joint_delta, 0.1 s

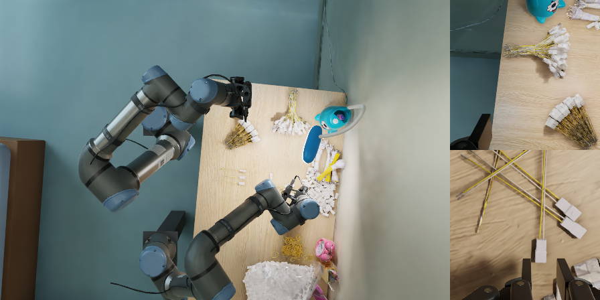R joints -57 -123 -89 -60 92 -120, 622 -50 65, -3 2 -100, 46 89 0, 23. L joints -46 -54 -110 -85 70 40, 377 357 433, 49 -2 -87, -1 -100 1, 87. Camera 295 218 1995, 0 -3 -100, 100 1 0

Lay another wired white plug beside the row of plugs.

R492483509498518502499 L500500500500500500501
